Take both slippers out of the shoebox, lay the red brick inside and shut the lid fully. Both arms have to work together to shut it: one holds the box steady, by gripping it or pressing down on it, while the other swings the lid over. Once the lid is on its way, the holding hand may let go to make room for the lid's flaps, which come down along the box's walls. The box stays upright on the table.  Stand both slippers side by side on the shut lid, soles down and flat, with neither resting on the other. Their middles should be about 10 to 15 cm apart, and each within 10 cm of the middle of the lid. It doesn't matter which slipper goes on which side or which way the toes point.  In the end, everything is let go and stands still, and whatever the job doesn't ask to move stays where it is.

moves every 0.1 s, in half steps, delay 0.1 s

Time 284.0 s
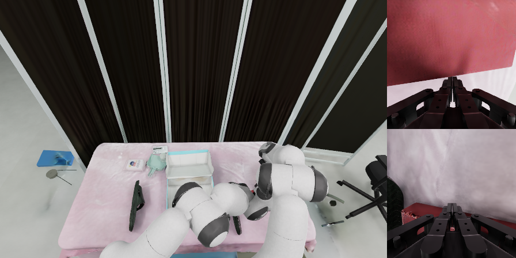C545 R605783407458589481583546531001e585651339 L618783371541590517583456534002e509667318

R494502498506500504499 L514504511502504494498
R494500496 L510506508502504494498
R496498496 L508504504
R498494496 L506502500
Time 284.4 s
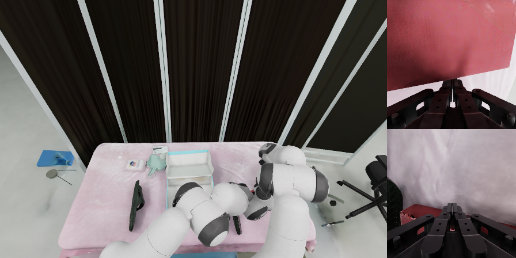C545 R605784407457588482582547532001e586651338 L619783372543589518583454532002e509668319

R498492498 L504500498
R496490498 L502498498
R498494500 L500496498
R498496500 L500498498
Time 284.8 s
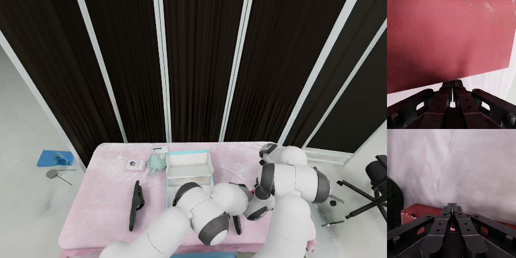C545 R605783406456588483582547532001e587650338 L620784372544588517582453532002e509669320

hold
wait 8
R507502488 L494500510
R511502476 L487500523
R513502471 L487500527
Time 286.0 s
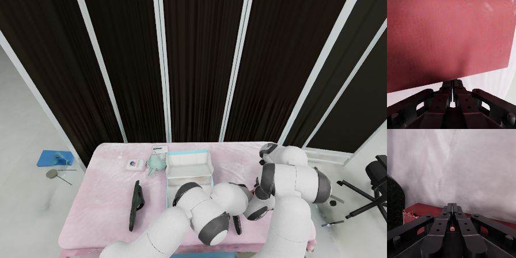C545 R605783406456588483582547532001e587650337 L620784373544588517582452532002e509669320

R513500469 L485500531
R513456473 L489460526
R511416472 L489420526
R511380472 L487382525
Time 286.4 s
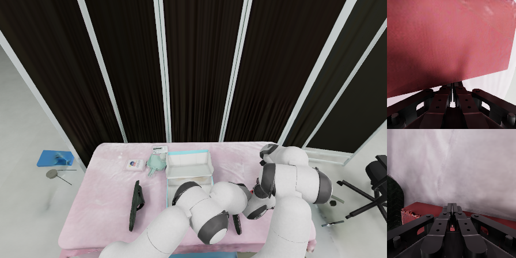C545 R605782405456589485583546532001e587648336 L620782374545588517582452531002e508668320

R509356468 L483358521
R504348464492500500499 L475348515
R498352460490502500499 L467350511
R472372457490504500499 L434370507500502506498
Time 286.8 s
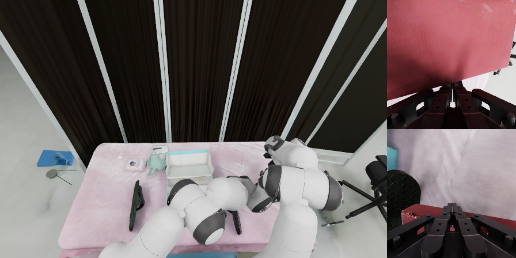C545 R606763407456589487582545534001e586640327 L622763376546587517581451531002e504659318

R446390457488506499499 L406390506500504506498
R424428456488506499499 L378430504500506506498
R410460458488506499499 L362462504500506506498
R412484458486506499499 L364484504500506508498
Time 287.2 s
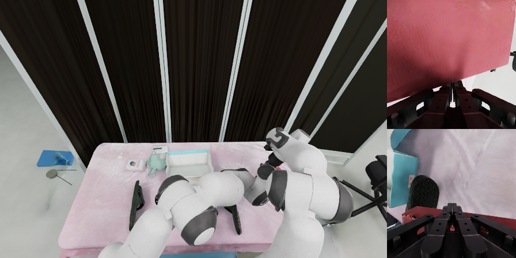C545 R599747407455589489583546532001e583633318 L616747376547587515582451530002e496648315

R414498458488508497499 L364494506502506506498
R418504462490510498499 L367494508504506504498
R424502464492510498499 L373492510504504502498
R421500466492510500499 L371490512506504500498
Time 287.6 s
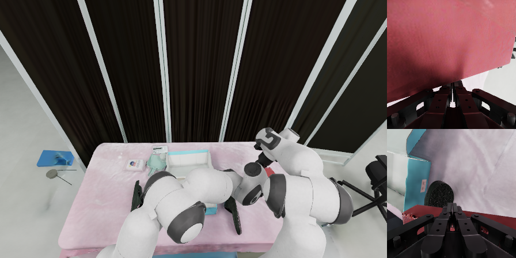C545 R585746406456589487584546530001e580631314 L600747374545588511584453527002e486641314

R419498466494512500499 L371488514506504500498
R421496466494512500499 L375488514508504500498
R419496466494512500499 L373488514508504500498
R415496466492510500499 L371486514508504500498
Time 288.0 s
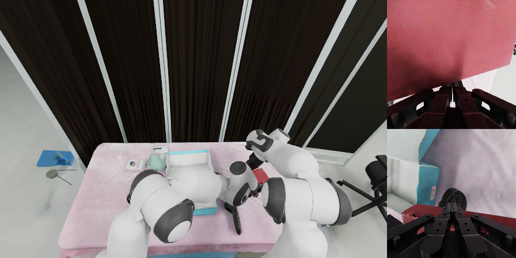C545 R572746406455589489585546526001e577630312 L586747373546588509585453524002e478635312

R419498466492510500499 L375488516508504502498
R417498466492510500499 L375488516510504502498
R415500466492510500499 L373488516510504502498
R418500464492510500499 L377488516508504502498
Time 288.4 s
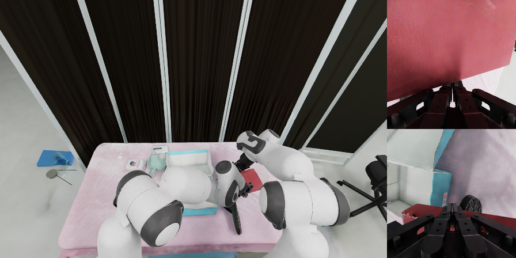C545 R560746406455589491586546523001e575628310 L572747373547588507585452521002e471631308

R416500464492510500499 L375488516508504504498
R414500464492510502499 L373488514508506504498
R418500462492510502499 L377486514506506504498
R416500462492510502499 L377486514506504504498
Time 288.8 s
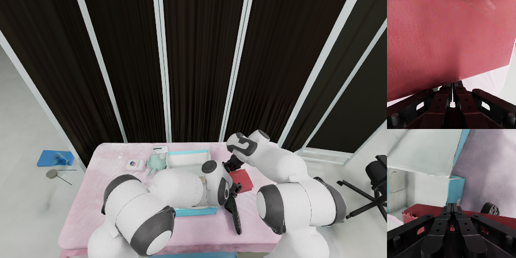C545 R547746406454589493587546520001e572628308 L558748373548588506586452518002e466628302

R414500462492510500499 L375486514506504504498
R418500462492510500499 L379486516508504504498
R414500462490510500499 L377484516508504504498
R412500462490510500499 L375484516508504502498
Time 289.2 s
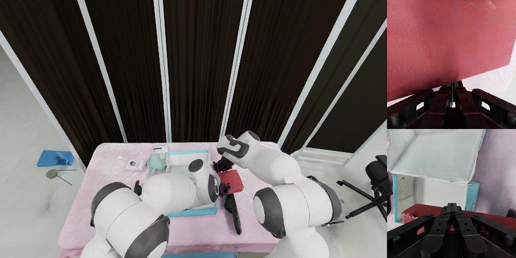C545 R534746406454589496587546517001e569628308 L545748372548588504587452514002e463625295

R414500462490508502499 L379484516506504502498
R412502462490508502499 L375484516506504502498
R410504462490508502499 L375486516506502502498
R414508462488508499499 L379486516506502502498
